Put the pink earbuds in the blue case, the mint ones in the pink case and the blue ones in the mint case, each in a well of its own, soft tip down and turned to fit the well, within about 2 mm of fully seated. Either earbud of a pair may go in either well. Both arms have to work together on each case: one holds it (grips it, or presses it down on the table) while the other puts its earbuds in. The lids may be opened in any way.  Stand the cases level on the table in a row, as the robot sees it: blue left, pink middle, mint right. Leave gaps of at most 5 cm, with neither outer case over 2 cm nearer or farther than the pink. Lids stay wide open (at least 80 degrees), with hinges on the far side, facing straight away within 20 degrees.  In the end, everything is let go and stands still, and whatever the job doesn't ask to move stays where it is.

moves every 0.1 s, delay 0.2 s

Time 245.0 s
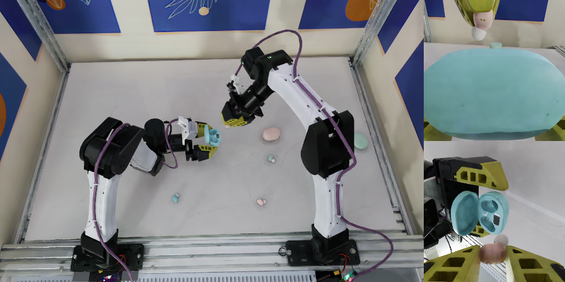C559 R507699384442579480578561516020 L501715380600503509509496401058

R480508497498498505500
R479508497498499505500
R482507497497499505500
R484506498497500505500
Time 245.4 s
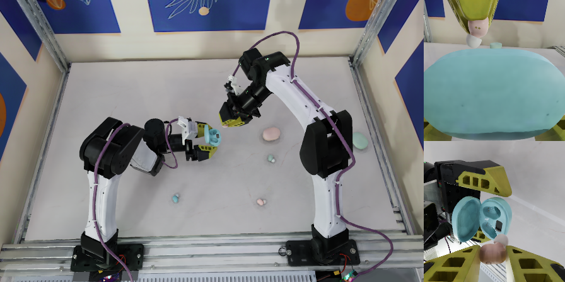C559 R505701384442579481577561518020 L501715380600503509509496401058

R486503498497500505500
R487502498497500505500
R487502497497499505500
R487502497497499505500
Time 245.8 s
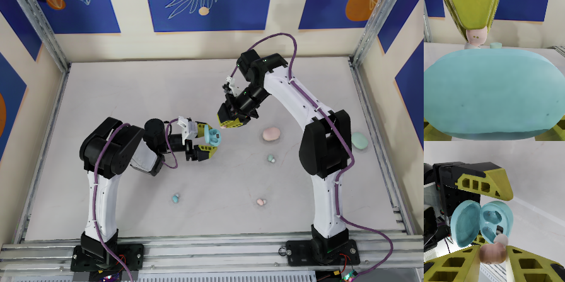C559 R505701384442579481577561517020 L501715380600503509509496401058

R489502497497499504500
R492501497498500503500
R496500499
hold
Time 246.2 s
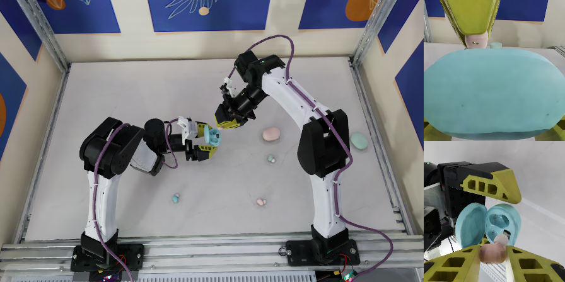C559 R502702383439576478575564516020 L501715380600503509509496401058

R500498501
hold
hold
hold
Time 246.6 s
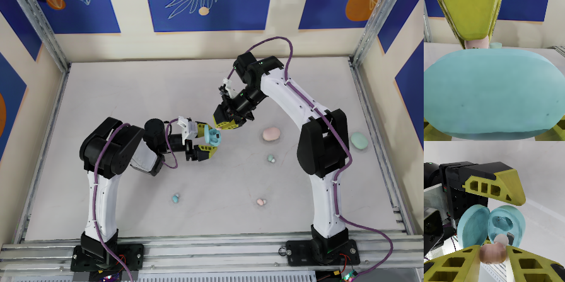C559 R501702383438576478574565516020 L501715380600503509509496401058

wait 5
R499502500502497498500
R496505500503494496500
R496505501503493496500
R496507501503492495500
R499510499502492494500
R501509498501494495500
R501510497501495495500
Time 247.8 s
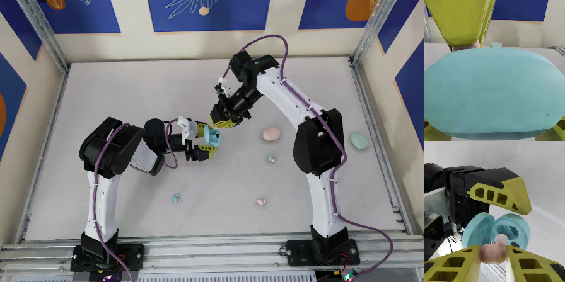C559 R499703384440577478574564521020 L501715380600503509509496401058

R501510497501496496500
R501511497501497496500
R501510498500497497500
R502510499500497497500
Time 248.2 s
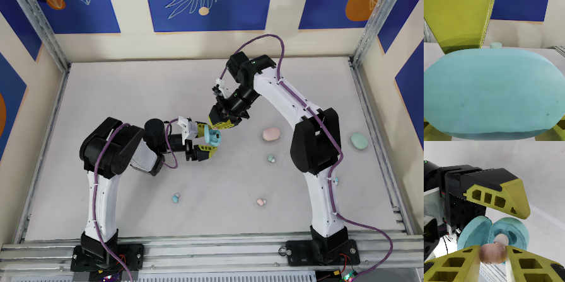C559 R498704384442578477574562523020 L501715380600503509509496401058

R502510499500498497500
R502509499500498497500
R502509499500498497500
R502509499500498497500
R502508499500498497500
R502506498
R501502498
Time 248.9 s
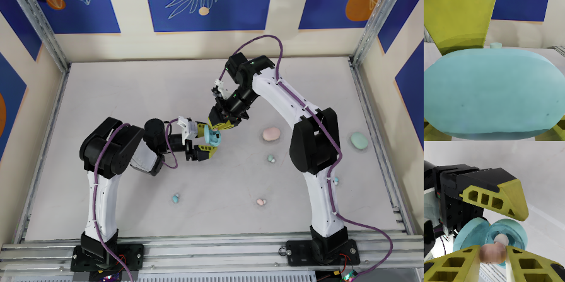C559 R498706384443579476575561524020 L501715380600503509509496401058

R501500498
R502500499
hold
hold
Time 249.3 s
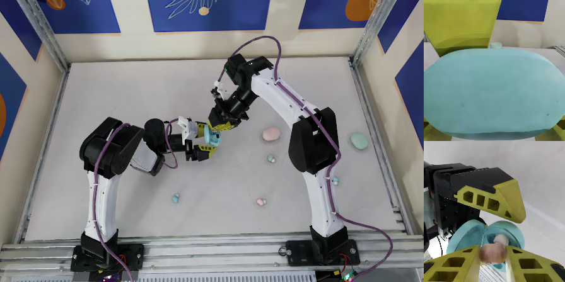C559 R498707384444580476575560526020 L501715380600503509509496401058

hold
R500499499
R500500498
hold
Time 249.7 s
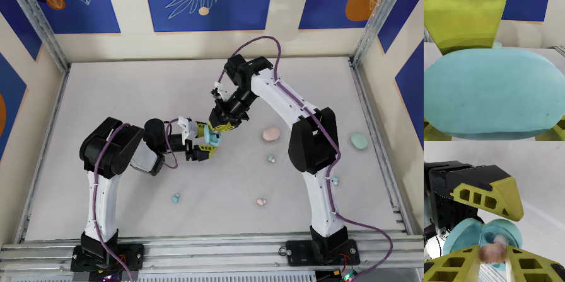C559 R499707383445580475576560525020 L501715380600503509509496401058

hold
hold
hold
R500498500
R500496501
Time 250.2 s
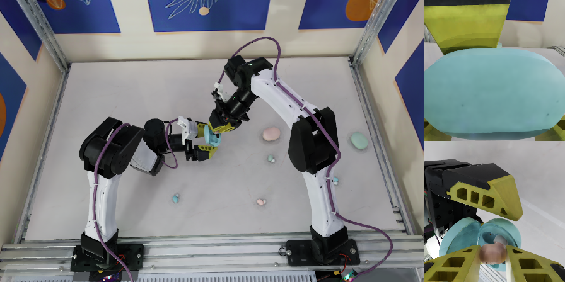C559 R499708383446580474576560525020 L501715380600503509509496401058

R500496501
R500496501
R500496501
R500496501
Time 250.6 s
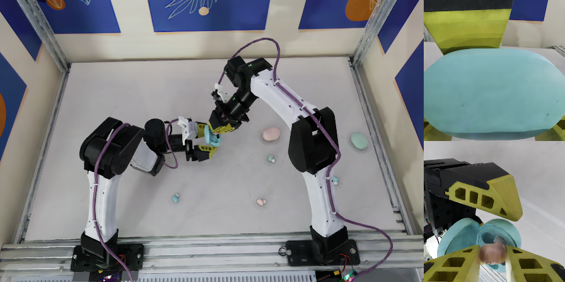C559 R499708382446580474576560525020 L501715380600503509509495401058

R500496501
R500496501
R500496501
R500496501501500501514
R500496501501500501506
